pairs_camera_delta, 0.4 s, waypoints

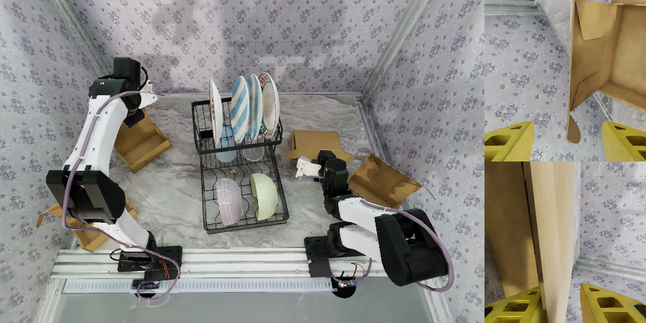R 293 -21 886, 8 -63 78, 3 -78 -63, 21. L -378 -159 776, -49 0 87, 55 77 31, 45. Camera 852, -1 -50 -86

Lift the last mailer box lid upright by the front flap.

R: position x=+0 y=-27 z=-16 rotation rx=-2.4 ry=+0.1 rz=-0.6 grip=-9 | L: position x=+0 y=+0 z=+0 rotation rx=-0.1 ry=+0.1 rz=+0.0 grip=-1
